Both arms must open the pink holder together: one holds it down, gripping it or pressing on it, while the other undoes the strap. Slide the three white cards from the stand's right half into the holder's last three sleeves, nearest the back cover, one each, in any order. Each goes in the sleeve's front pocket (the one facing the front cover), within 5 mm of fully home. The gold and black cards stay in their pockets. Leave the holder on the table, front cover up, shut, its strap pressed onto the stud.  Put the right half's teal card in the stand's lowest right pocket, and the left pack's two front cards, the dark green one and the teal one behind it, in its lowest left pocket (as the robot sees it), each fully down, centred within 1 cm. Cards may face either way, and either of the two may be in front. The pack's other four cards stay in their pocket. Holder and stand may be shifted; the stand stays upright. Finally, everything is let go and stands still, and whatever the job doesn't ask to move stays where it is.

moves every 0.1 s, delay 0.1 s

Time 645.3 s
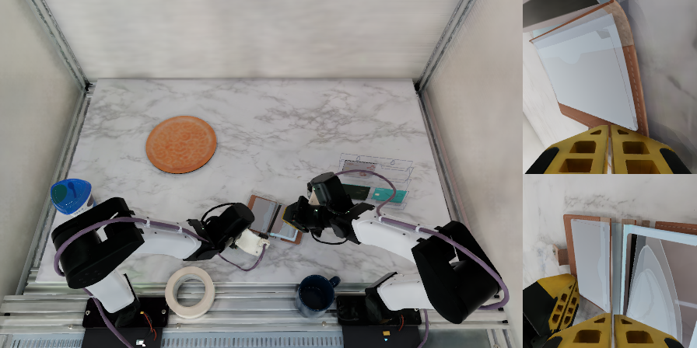C559 R520727355437572529569569477001 L496736359533573560452568444000

R499501501 L493516487494502505500
L493516487494502505500
L493516487494502505500
L493516487494502505500
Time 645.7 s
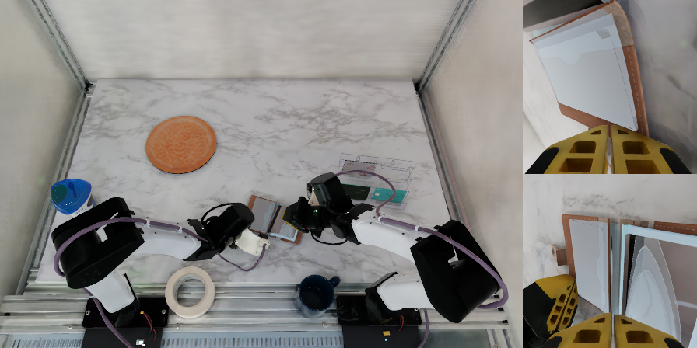C559 R520728355437572529568569477001 L496736359533573560452568444000

L493516487494502505500
L493516487494502505500
L493516487494502505500
L493516487494502505500
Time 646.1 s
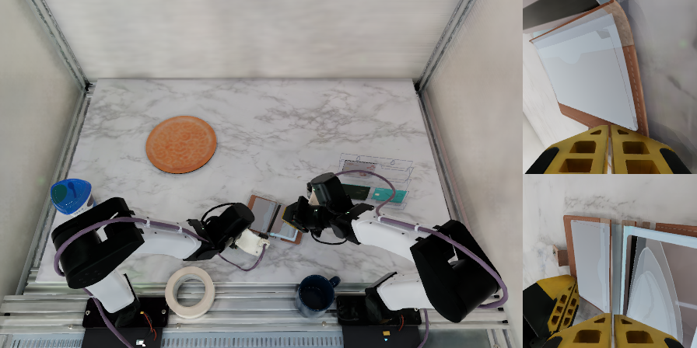C559 R520727355437572529568569477001 L496736359533573560452568444000

L493516487494502505500
R500498500 L493516487494502505500
R500497500 L493516487494502505500
R500496500 L493516487494502505500
R500494500 L493516487494502505500
R500494500 L493516487494502505500
R499494500 L493516487494502505500
R498494501 L493516487494502505500
R498494501 L493516487494502505500
R497494501 L493516487494502505500
R497494502 L493516487494502505500
R497495502 L493516487494502505500
R497495502 L493516487494502505500
R497496502 L493516487494502505500
R497496502 L493516487494502505500
R497497502 L493516487494502505500
R497497502 L493516487494502505500
R497498502 L493516487494502505500
R498498503 L493516487494502505500
R497498503 L493516487494502505500
R497499502 L493516487494502505500
R498499502 L493516487494502505500
R498499502 L493516487494502505500
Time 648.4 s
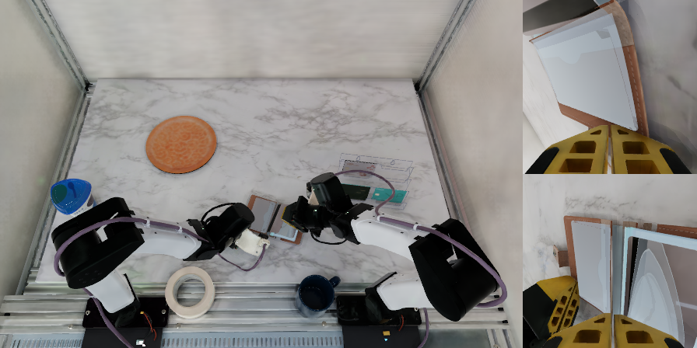C559 R520728355436571529568570478001 L496736359533573560452568444000

R498499502 L493516487494502505500
R498499501 L493516487494502505500
R499499501 L493516487494502505500
R499499501 L493516487494502505500
R499498501 L493516487494502505500
R499499501 L493516487494502505500
L493516487494502505500
L493516487494502505500
L493516487494502505500
L493516487494502505500
